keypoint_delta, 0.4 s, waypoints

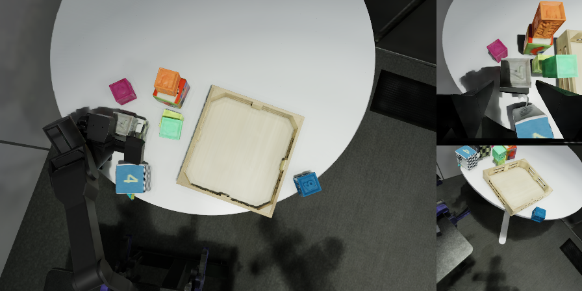R -259 806 118, 13 84 52, 97 -1 -23, 76. Camera 942, 0 99 11, 100 0 0

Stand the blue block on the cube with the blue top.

R564465465509505501512505477
